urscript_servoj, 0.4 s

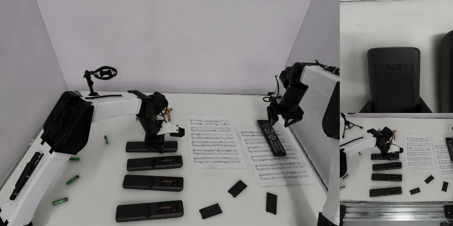R joints -4 127 112 -73 0 -6, 439 -427 94, 4 0 -100, -5 100 0, 62. L joints -39 141 117 -53 15 49, 381 38 14, -1 -32 -95, -100 0 1, 48. Camera -176 7 670, 76 0 -65, 1 -100 2
servoj([-0.0663, 2.2088, 1.9508, -1.2670, -0.0068, -0.1068]) # right
rq_move(86) # right
servoj([-0.6849, 2.4591, 2.0372, -0.9265, 0.2596, 0.8598]) # left
rq_move(124) # left

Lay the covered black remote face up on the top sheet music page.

servoj([-0.6870, 2.4650, 2.0603, -0.9329, 0.2722, 0.8547]) # left
rq_move(158) # left
